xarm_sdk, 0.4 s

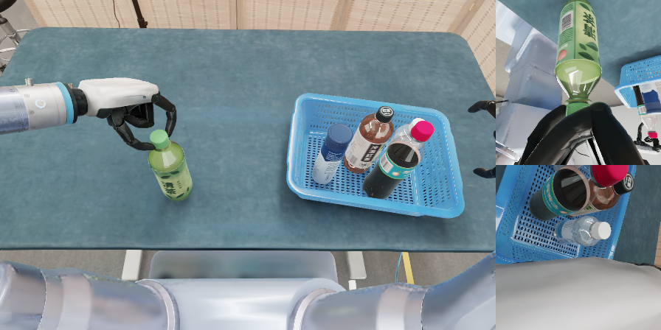R 317 -399 216, 47 32 -83, 83 18 53, 96, tips -16 77 132, -24 158 132, -27 83 82, -42 84 70, -57 82 62. L 294 150 215, -43 -56 -71, 80 -60 0, 28, tips 15 98 113, 34 125 133, 32 80 79, 45 82 66, 61 82 59. Camera -12 -8 666, 51 1 -86, 4 -100 1
right.set_servo_cartesian([317.4, -399.1, 216.4, 147.1, -10.3, 108.6])
right.set_gripper_position(850)
right.move_thumb(-16.0, 77.3, 132.0)
right.move_index(-23.9, 158.2, 131.6)
right.move_middle(-27.1, 83.1, 82.4)
right.move_ring(-41.6, 83.8, 70.2)
right.move_little(-57.0, 82.4, 62.3)
left.set_servo_cartesian([294.4, 149.9, 215.0, -179.8, 44.8, 52.9])
left.set_gripper_position(253)
left.move_thumb(14.8, 97.8, 113.5)
left.move_index(33.6, 124.5, 133.3)
left.move_middle(31.7, 80.1, 79.5)
left.move_ring(44.5, 81.5, 65.7)
left.move_little(61.0, 81.9, 58.9)

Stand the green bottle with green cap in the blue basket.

left.set_servo_cartesian([325.8, 111.6, 256.8, -179.8, 44.9, 53.0])
left.set_gripper_position(0)
left.move_thumb(14.9, 97.7, 113.6)
